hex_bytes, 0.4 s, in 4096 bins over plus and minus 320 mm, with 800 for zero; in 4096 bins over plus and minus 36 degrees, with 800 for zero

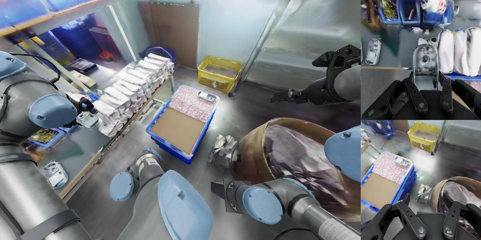R 395 343 268, 5 88 47, 99 0 -10, 87. L -493 399 252, -28 95 14, 46 1 89, 66. Camera 761, -6 87 49, 100 7 0

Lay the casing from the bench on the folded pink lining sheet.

80080080080080080000C7559936767F880181E618
